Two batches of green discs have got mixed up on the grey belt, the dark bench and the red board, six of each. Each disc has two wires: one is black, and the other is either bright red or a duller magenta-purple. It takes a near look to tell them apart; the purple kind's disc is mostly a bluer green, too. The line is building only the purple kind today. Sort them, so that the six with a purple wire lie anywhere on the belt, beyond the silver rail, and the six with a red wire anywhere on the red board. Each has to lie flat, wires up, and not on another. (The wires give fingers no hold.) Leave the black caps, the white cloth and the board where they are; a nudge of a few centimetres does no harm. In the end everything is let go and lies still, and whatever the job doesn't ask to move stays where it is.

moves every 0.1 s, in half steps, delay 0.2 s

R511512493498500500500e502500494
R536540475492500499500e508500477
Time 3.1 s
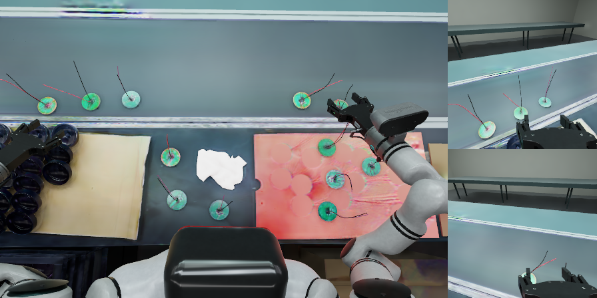C577 R581666319480557579597499525064e580655219 L395666298532557575592499461065e402647208

R571576446486504499500e516498451
R601600416484506499500e518496429
R620612387482510499500e517492417
R625608368484514501500e515486411
R620592357486516501500e511480411
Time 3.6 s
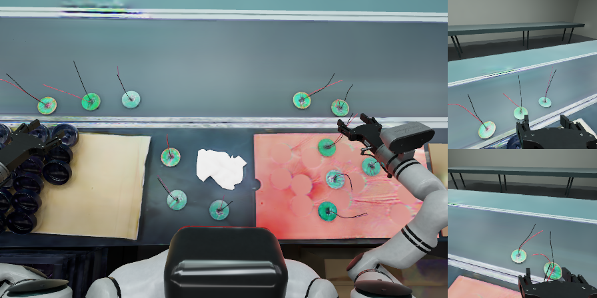C577 R599685303482566573597500524064e582654208 L395666298532557575592499461065e402647208

R608572360488518499500e506478420
R584550382492516497500e501480438
R552530424496510498500e499488460
R523510470e499494484
R504500494
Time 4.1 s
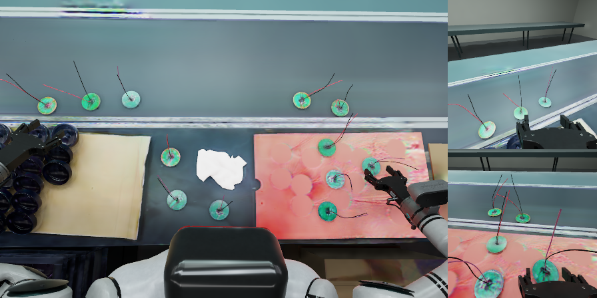C577 R622702273491572569599500512064e584650192 L395666298532557575592499461065e402647208

R502498500
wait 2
R497512510
R493526517
R490532521
R494528522
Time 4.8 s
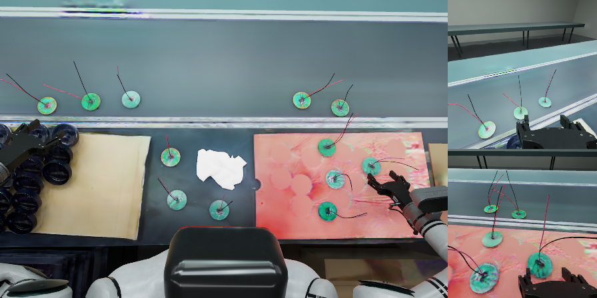C577 R623705274492572569599499512064e584650191 L395666298532557575592499461065e402647208

R496518524
R494512528
R494508526
R494504524
R495502514500500500468
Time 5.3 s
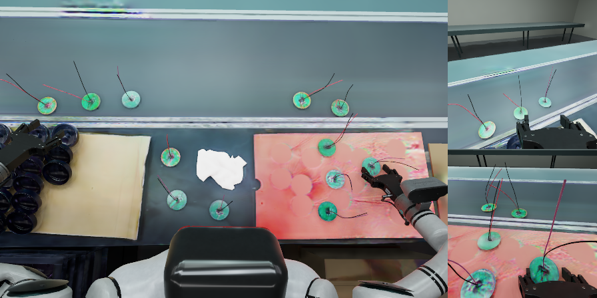C577 R622709280492572569599499512064e584652195 L395666298532557575592499461065e402647208

R498502506500500500468
R498502500500500502478
R498502500500500502478
R498502500500500500478
R500486506
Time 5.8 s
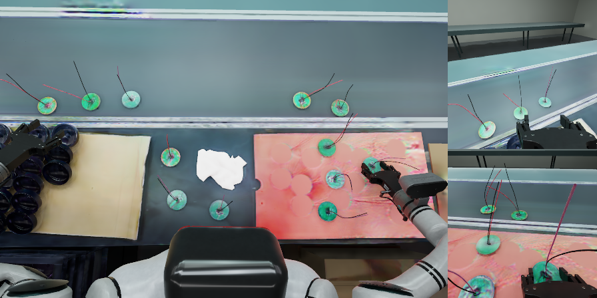C577 R622709282492572569599500512055e584652197 L395666298532557575592499461065e402647208

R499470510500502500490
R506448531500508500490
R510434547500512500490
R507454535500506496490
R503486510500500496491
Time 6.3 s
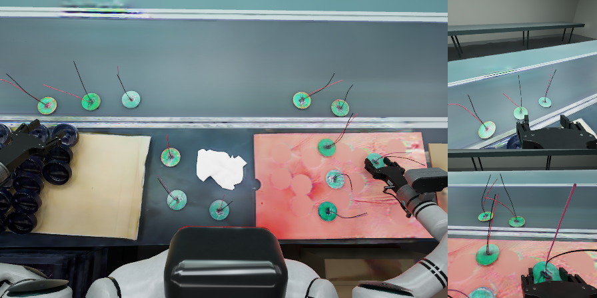C577 R622700287495572570600501505042e585651197 L395666298532557575592499461065e402647208

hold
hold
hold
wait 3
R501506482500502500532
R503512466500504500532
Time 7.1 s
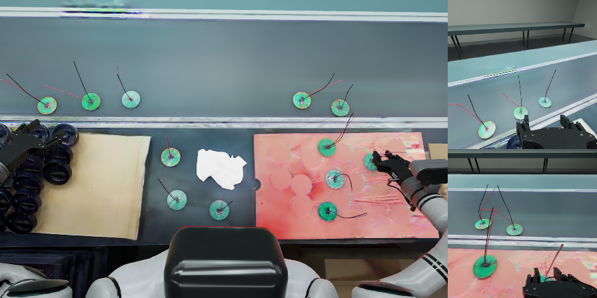C577 R623698289497572570600500505033e586651198 L395666298532557575592499461065e402647208

R502510470500506500522
R502508478500506500506
R502506480
R502508478
R501504482500504500500
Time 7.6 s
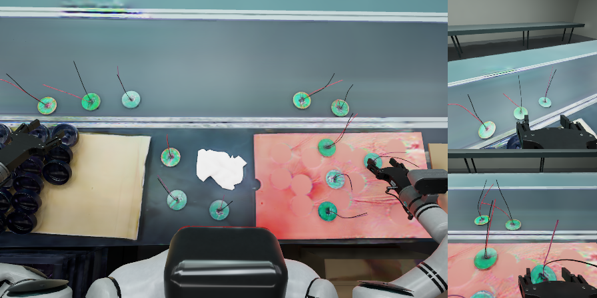C577 R623701281499572569600499502064e582652194 L395666298532557575592499461065e402647208

R501504486
R501504486
R503504486
R503504486500504500500
R501504492
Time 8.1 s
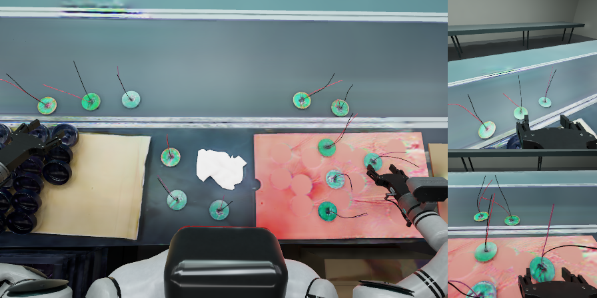C577 R623702278500572569600499500064e580652192 L395666298532557575592499461065e402647208

hold
hold
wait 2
R502514506
R499528512
R497532518
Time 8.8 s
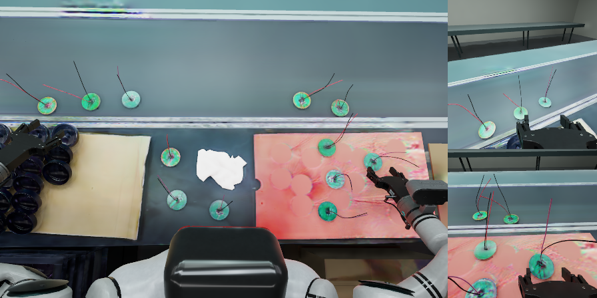C577 R624703277502572569600499498064e579653192 L395666298532557575592499461065e402647208

R496526522
R498518526
R498512528
R498504528
R498502526e513496507
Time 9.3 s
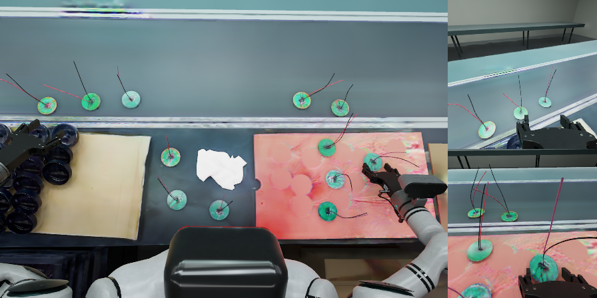C577 R624709282502572569600500498064e579654195 L395666298532557575592499461065e402647208

R501500514500498500468e512494501
R504498504500498500468
R504498500500500500478
R500498502500500500478
R500498502500500500478
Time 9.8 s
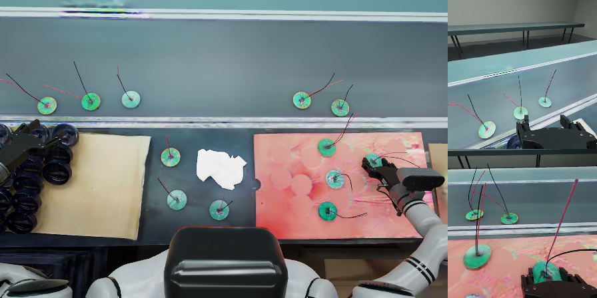C577 R624709285501572569600500499055e581654197 L395666298532557575592499461065e402647208

R500482506
R501466510
R508446531500504498490
R512434547500510498490
R505454537
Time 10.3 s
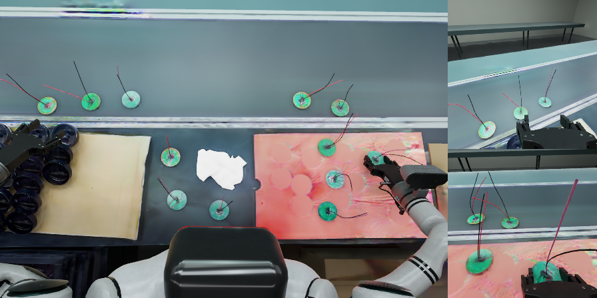C577 R624704288502572569600501496055e582653198 L395666298532557575592499461065e402647208

R501486512
R500504498
hold
hold
hold
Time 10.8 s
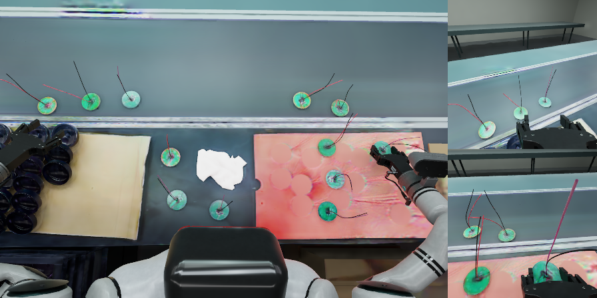C577 R625698292504572569600500494055e585653202 L395666298532557575592499461065e402647208

R506504531500502500490
R509510559500506500490
R507506561500506498490
R509506559500508498490
R513508565500512500490
R510508575502512500490
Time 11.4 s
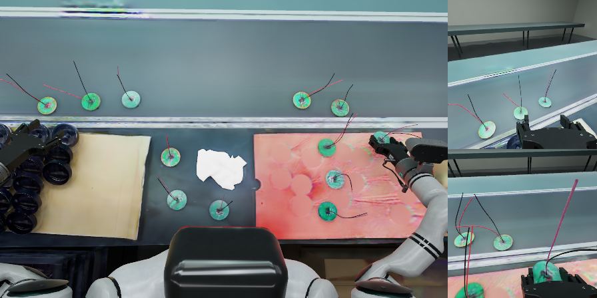C577 R627700305509573568599500487055e585653210 L395666298532557575592499461065e402647208

R506502551502506498490
R506504549500506498490
R511512559500510500490
R510510575502510500490
R508504549502508500490
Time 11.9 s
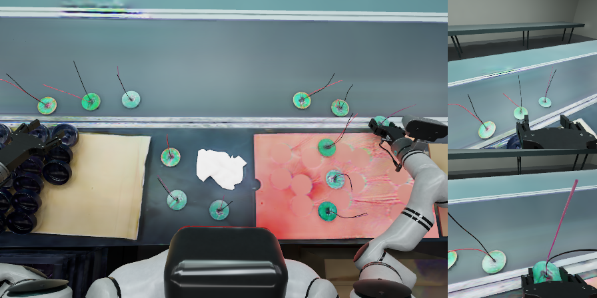C577 R629703318514572568598500480055e585652221 L395666298532557575592499461065e402647208

R506508549500506498490
R511520559500508498490
R504510548
R503508532
R508518527
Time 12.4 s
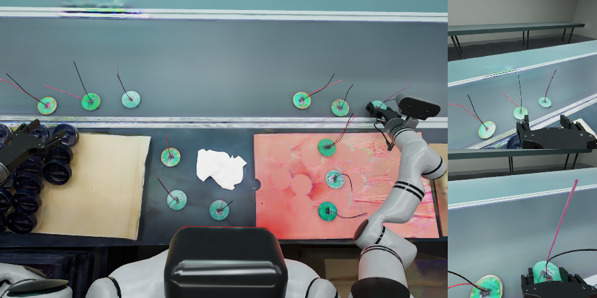C577 R631706331519572567596500474055e585648232 L395666298532557575592499461065e402647208

R504518522
R503510516
R503508508
R502508506
R502502504500502502514
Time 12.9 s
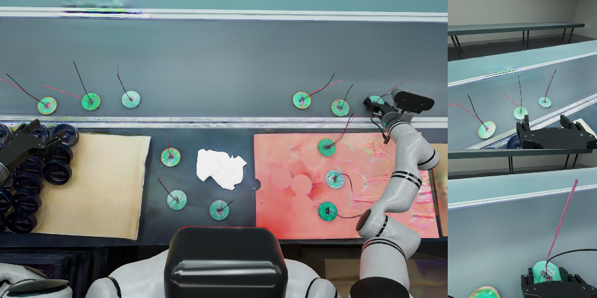C577 R632711335519572567596499474055e586646237 L395666298532557575592499461065e402647208

R500498502500502502510
R502496500500500500508
hold
hold
hold
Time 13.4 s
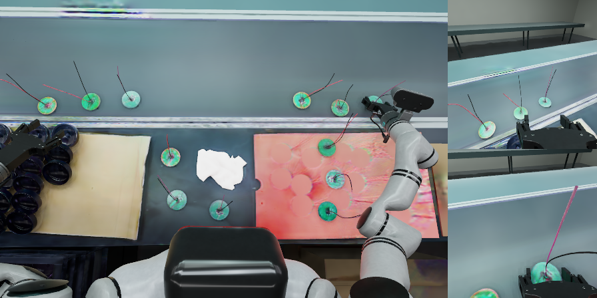C577 R632711335519572567596499473064e586646237 L395666298532557575592499461065e402647208

hold
R499484490
R495468482
R489452463
R480444446
R487468463
R495498484
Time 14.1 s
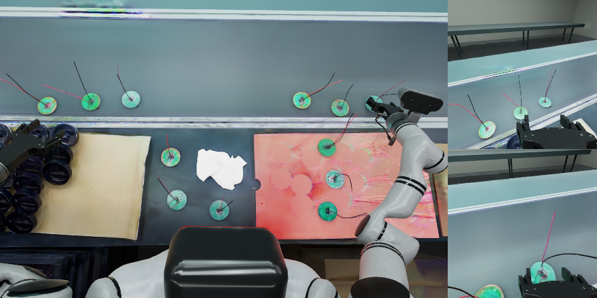C577 R631700329519572567596500473064e586648233 L395666298532557575592499461065e402647208

R496506496
R498504500
R496502500
hold
hold
hold
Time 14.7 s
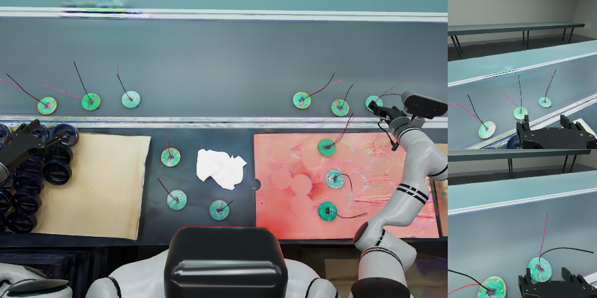C577 R630699327519572567596500473064e585650229 L395666298532557575592499461065e402647208

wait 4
R472506498500492498500e497508486
R403520488500472496500e488520453
R333532476500456502500e480528430
R346530471500462506500e481522440
R427514482500482504500e490510469
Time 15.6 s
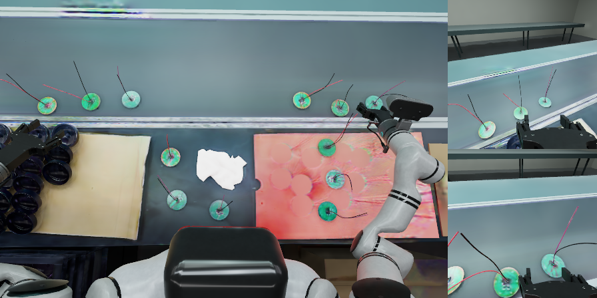C577 R611703325508572569600498491064e584652224 L395666298532557575592499461065e402647208

R489502493
hold
R502496500
hold
hold
